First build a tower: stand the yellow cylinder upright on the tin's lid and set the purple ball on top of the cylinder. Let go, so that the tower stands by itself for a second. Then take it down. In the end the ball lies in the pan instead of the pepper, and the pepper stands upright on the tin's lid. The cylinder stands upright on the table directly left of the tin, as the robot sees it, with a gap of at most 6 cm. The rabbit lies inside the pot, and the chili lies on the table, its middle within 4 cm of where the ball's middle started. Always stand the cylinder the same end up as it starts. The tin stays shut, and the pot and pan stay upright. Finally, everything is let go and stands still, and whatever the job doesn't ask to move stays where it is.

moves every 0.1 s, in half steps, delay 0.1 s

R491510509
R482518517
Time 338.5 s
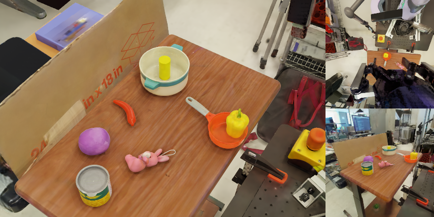C551 R558601375512599502451508413089e622523280

R457546542499502503500
R430568565500504504500
R406594587498508505500
R390610600497510506500
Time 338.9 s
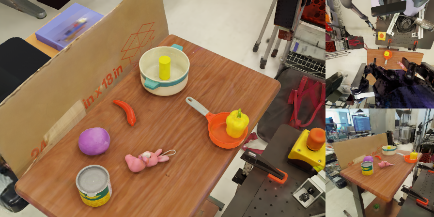C551 R552608381511599504451509413089e616522286

R381616612495510507500
R375618617495510507500
R375618622495510507460
R375616622497510506460
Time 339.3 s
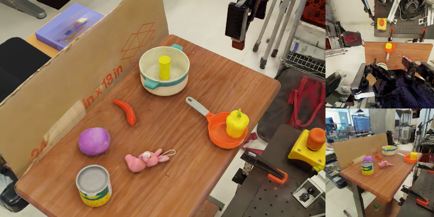C551 R536626395507600502447505415086e599521302

R376616624497510506463
R374618625498508505472
R374618625499508507482
R374620625499506507491
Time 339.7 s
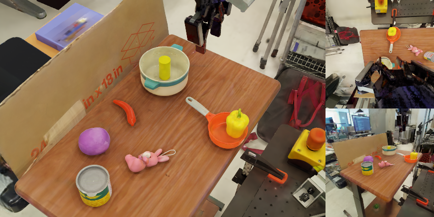C551 R520643410505600501442503418048e580528320

R379616617499506507500
R384612610499504507500
R409588588499502507500
R431568569499502507500
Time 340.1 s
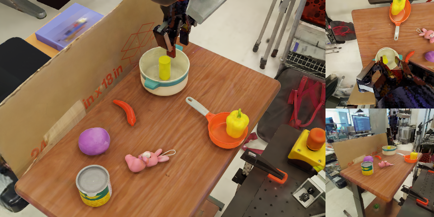C551 R506660423503600500440502420048e566540333

R455538547499500507500
R469512530499500507500
R478498519498498505500
R482492512498498505500
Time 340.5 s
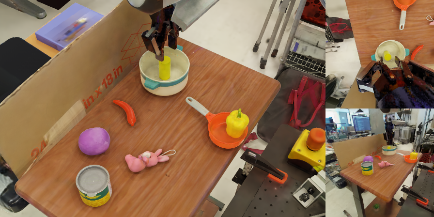C551 R502665428503600501439502421048e561547338

R486494508498498505500
R488498504
R492500502
R496502502
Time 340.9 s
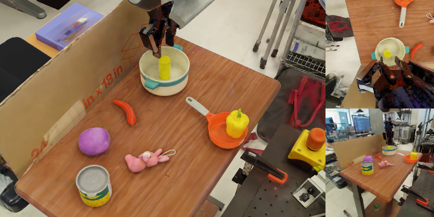C551 R501664429501600501439501421048e561548339

hold
hold
hold
hold
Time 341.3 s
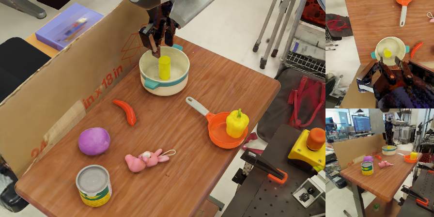C551 R500665430500600501440500420048e561548339

R501498497
hold
hold
R503508496
R503520496
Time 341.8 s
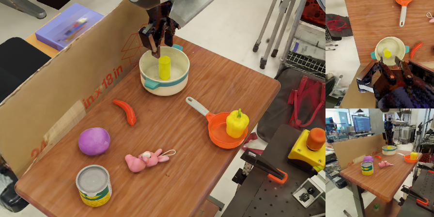C551 R500665429500600500440500420048e561549339

R504542495
R505562493
R504566495
R502564499
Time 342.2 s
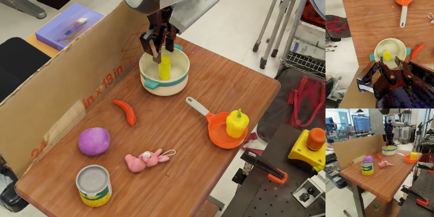C551 R501671428501600498440500420048e560550340

R501550502
R500536504
R500520504
R500510504
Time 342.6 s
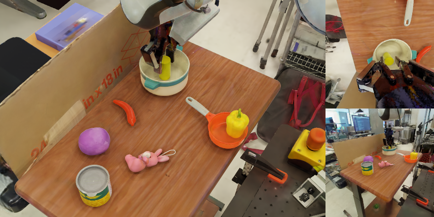C551 R501677428502600498440500420048e558553342

R497504504
R497502504
R497502504
R497502504
hold
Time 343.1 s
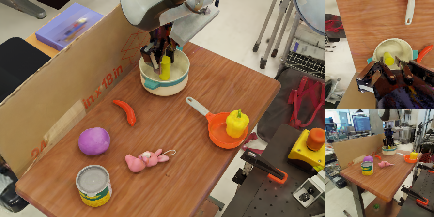C551 R501677428501600499440500420048e558554342

R504504498
R504502495
R504500495
R503496496
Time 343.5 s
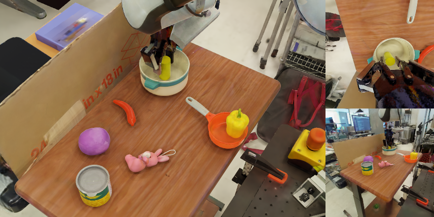C551 R501679429500600500440500420048e558553342

R501494497
R501492497
R501494497
R501494497
R501496497
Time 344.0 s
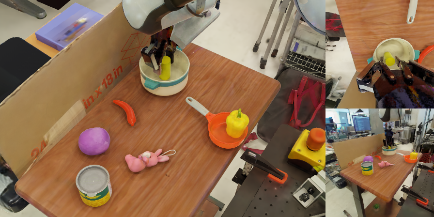C551 R501678429500600501440500420048e558553342

hold
hold
hold
hold
R502502499499500498460
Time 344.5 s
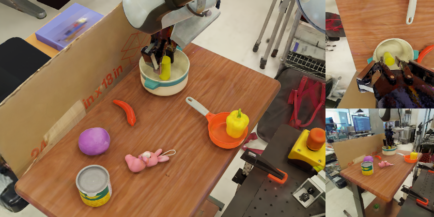C551 R501678428500600500440500420048e559553342

R502502499499500498460
R502502499499500498460
R500502500499500498465
R500502500499500498470
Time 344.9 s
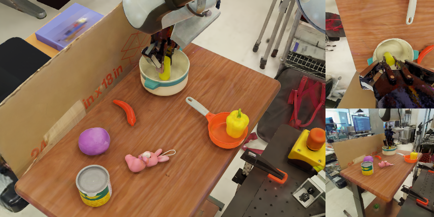C551 R501678428500600500440500420030e559553342

R500502500499500498470
R500484500499500498470
R500468500
R497422495
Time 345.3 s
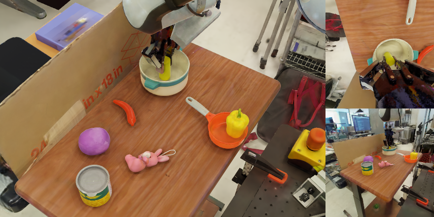C551 R501677428500600500440500420030e559552341

R495380491
R480358459
R467352427
R454382381
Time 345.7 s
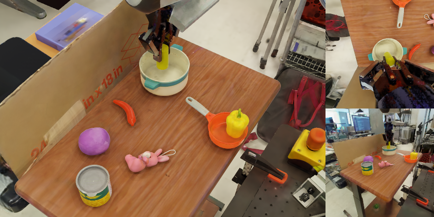C551 R498660425498600498441498420030e562545336

R448416349504504495490
R446450327504504495490
R446472320504504495490
R447484322504504495490
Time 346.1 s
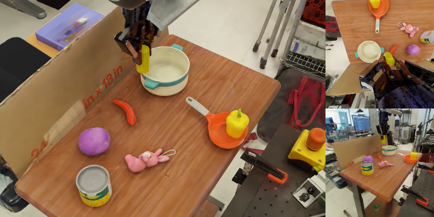C551 R486650400499600497441497419030e565536325

R446490329507504496490
R443494335508506498490
R439498340509506500490
R436506344510506501490
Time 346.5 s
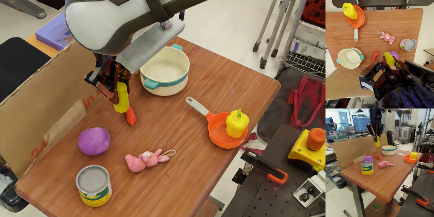C551 R477649372501600495441497419030e566532315

R433512345510506501490
R441528368511506503490
R448542392511506503490
R468550440510506501490
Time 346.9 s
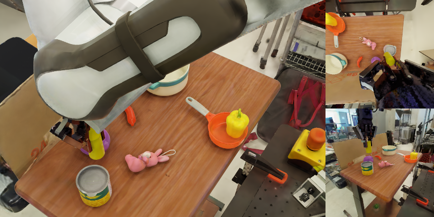C551 R467652347501600496441497419030e564531309

R481556481510506501490
R487544509508504502490
R487530523508504502490
R487514523508504502490
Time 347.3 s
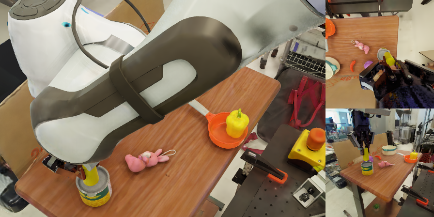C551 R466658342502600496441498419030e562532308

R486506521509504504490
R486502521509504504490
R486502521508504502490
R491504516505504502490
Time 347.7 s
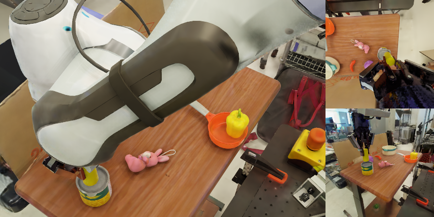C551 R466658343501600498441499419030e562532308

R492504511
R493504508
R496504505
R495502503
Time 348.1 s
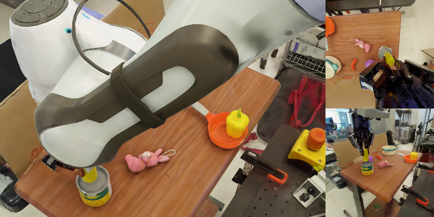C551 R465659345500600500439500420030e561532309

R496500500
R496498500
R497498499
hold
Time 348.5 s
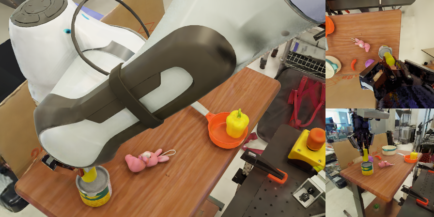C551 R465659345500600500439500421030e561533309

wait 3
R504508500
R508516502
R509524504
R508530507
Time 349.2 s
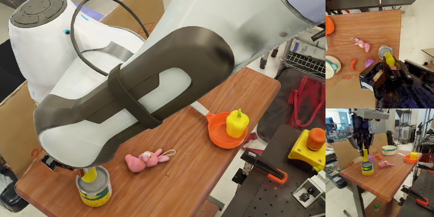C551 R465660345501600500439500421030e560533309

R506530506
R505526504
R504518503
R503510501
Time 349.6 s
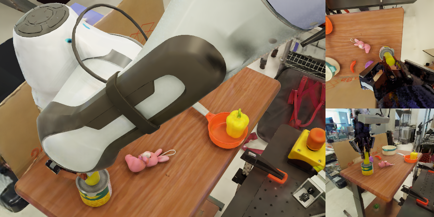C551 R466664346502600500439501421030e559534310

R503504501
hold
R504500500
R506500499
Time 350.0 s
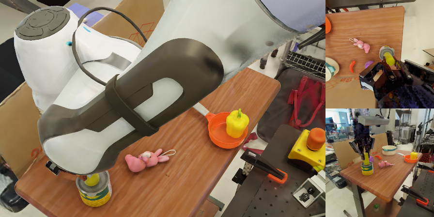C551 R465665346501600500439501421030e558535310

R506500499
R506498499
R504496500
R504496500
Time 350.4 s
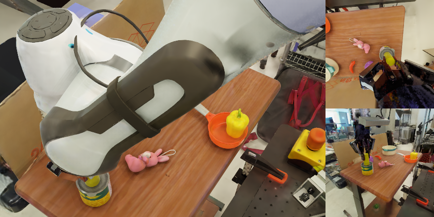C551 R466665346501600500439500421030e558535310

R504494500
R504494498
R501496497
R501496497
